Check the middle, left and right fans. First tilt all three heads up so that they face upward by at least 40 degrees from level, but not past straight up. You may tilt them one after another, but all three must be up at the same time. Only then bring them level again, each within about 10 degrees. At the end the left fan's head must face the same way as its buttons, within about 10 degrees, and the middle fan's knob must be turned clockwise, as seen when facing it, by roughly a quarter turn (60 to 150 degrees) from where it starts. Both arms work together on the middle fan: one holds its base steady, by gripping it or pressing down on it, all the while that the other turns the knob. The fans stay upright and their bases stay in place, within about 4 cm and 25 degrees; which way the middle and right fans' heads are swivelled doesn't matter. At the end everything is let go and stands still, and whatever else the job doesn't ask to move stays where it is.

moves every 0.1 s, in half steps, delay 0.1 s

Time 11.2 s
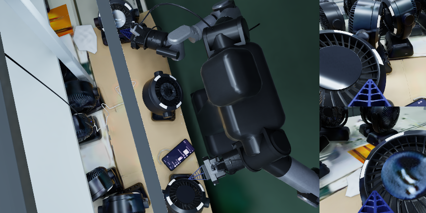C579 R452846404410525537536492593000e571823410 L529846235409516463464513593000e642801231

R501558504512498501500 L497552493
R501558506516496504500 L499552494
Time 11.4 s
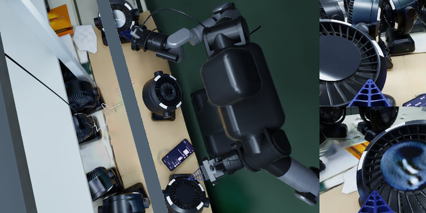C579 R451851404410523537535489593000e572825408 L528851235409516462464514592000e640804232

R501560513516498504500 L499552487500496500500
R501560521514502503500 L498552481
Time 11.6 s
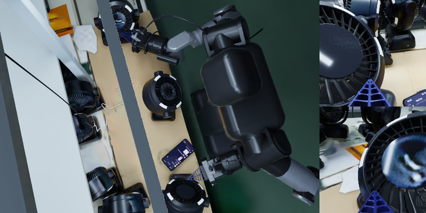C579 R451856404409518537534484593000e573826405 L528857234409516461463513592000e639807233

R498552528511500505500 L496548474500494500500
R495548532509498504500 L495544468498490500500
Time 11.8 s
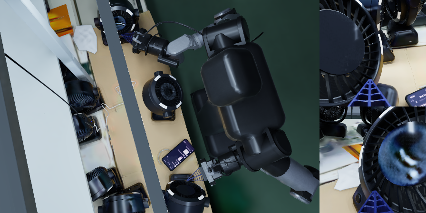C579 R451861406408515537534482592000e573827403 L528862232410516460462513592000e638810233

R495538532508498502500 L495532470500490502500
R496528528506498501500 L496522472500494502500
